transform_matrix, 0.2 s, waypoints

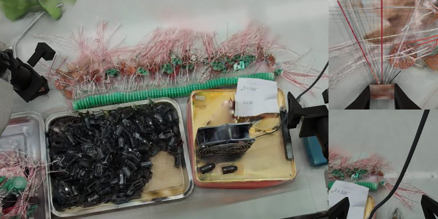R 441 -265 171, 92 -3 -38, -3 -100 1, 89. L 632 360 15, 10 -27 -96, -79 -60 9, 28. Camera 169 112 1022, 33 -6 -94, -17 -98 0
right matrix: 0.379 -0.028 0.925 0.441 0.001 -1.000 -0.030 -0.265 0.925 0.012 -0.379 0.171; gripper: 0.089
left matrix: 0.602 -0.792 0.102 0.632 -0.748 -0.604 -0.275 0.360 0.279 0.089 -0.956 0.015; gripper: 0.028

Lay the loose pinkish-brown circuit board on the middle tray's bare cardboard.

right matrix: 0.380 -0.028 0.925 0.442 0.001 -1.000 -0.030 -0.265 0.925 0.012 -0.379 0.173
left matrix: 0.598 -0.796 0.099 0.627 -0.750 -0.598 -0.281 0.372 0.282 0.094 -0.955 0.016; gripper: 0.021
